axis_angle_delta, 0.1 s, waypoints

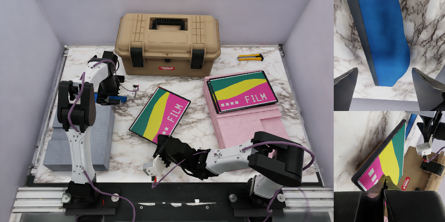R 209 53 85, 50 70 -51, 30 41 86, 3. L 447 300 23, 8 0 -100, -99 7 -8, 85. Camera -156 25 960, 49 0 -87, 0 -100 0

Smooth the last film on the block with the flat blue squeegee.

right position: 0.5 1.3 0.4; rotation: 0.90 -0.43 -0.02 2.8; gripper: 0.0
left position: -0.3 0.0 -1.0; rotation: 0.10 0.99 0.10 0.6; gripper: 8.6
